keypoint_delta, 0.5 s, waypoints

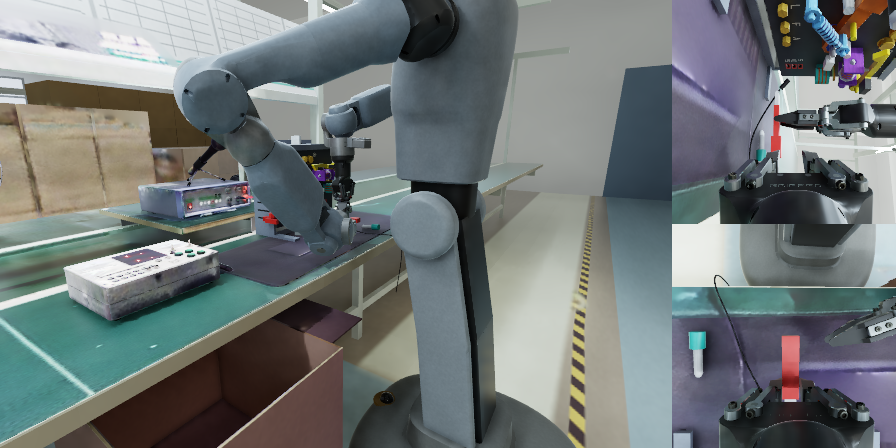R 24 244 1085, 2 100 -5, -55 -3 -83, 19. L 41 225 1016, 23 10 97, -1 -99 10, 27. Camera 309, 0 24 97, 100 0 0

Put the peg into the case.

R500489509484501474503500509 L503502514501506500501497501
